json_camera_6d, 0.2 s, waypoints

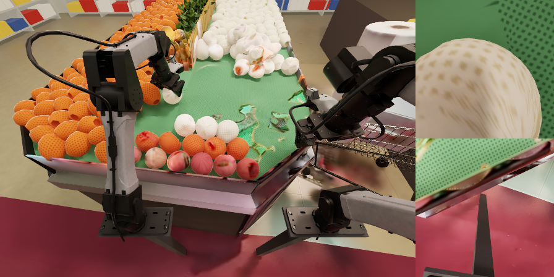R 296 5 463, 0 47 88, 98 -17 9, 94. L -166 -215 751, 7 37 92, 89 40 -23, 90. Camera 511, -4 -63 -78
{"right": {"position": [0.296, 0.005, 0.463], "rotation": [-0.187, -0.867, 0.461, 0.982, -0.166, 0.087], "gripper": 0.094}, "left": {"position": [-0.166, -0.215, 0.751], "rotation": [0.455, -0.837, 0.305, 0.888, 0.400, -0.227], "gripper": 0.090}}

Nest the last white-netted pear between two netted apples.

{"right": {"position": [0.296, 0.005, 0.464], "rotation": [-0.187, -0.868, 0.460, 0.982, -0.165, 0.087], "gripper": 0.094}, "left": {"position": [-0.167, -0.210, 0.775], "rotation": [0.452, -0.847, 0.281, 0.889, 0.401, -0.221], "gripper": 0.090}}
